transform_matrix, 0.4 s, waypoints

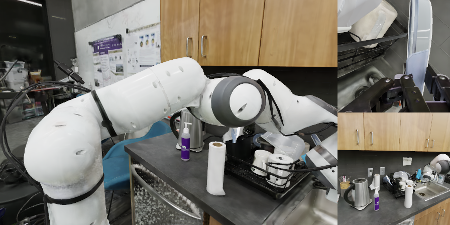R 836 -320 135, 93 31 -20, 37 -73 57, 22. Camera -104 -398 517, 66 71 -24, 73 -68 0
matrix: -0.026 0.370 0.929 0.836 0.605 -0.733 0.309 -0.320 0.796 0.570 -0.205 0.135; gripper: 0.022

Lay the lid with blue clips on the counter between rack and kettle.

matrix: -0.022 0.391 0.920 0.810 0.590 -0.738 0.327 -0.322 0.807 0.550 -0.214 0.170; gripper: 0.000
